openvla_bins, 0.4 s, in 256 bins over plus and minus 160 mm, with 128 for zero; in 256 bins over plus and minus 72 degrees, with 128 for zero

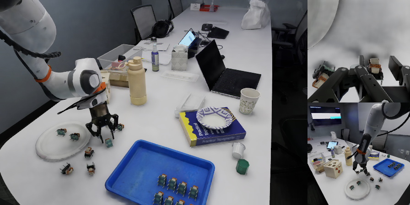R -202 156 883, 18 94 30, 88 -29 38, 44. Camera 641, -4 -83 -56

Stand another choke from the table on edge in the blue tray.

128 129 128 128 128 129 1
